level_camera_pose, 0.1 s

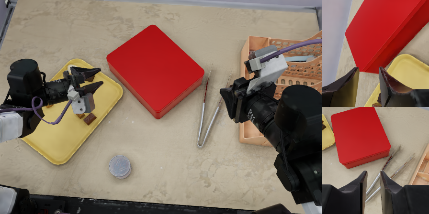R 153 544 271, -39 35 85, 92 4 40, 18. L -166 681 372, 88 25 41, 11 72 -68, 32. Camera 808, 1 92 39, 100 -1 0
R538636318461535585592504540018 L458670343588525541511572432032

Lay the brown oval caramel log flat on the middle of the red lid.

L456669341583533545523554419032
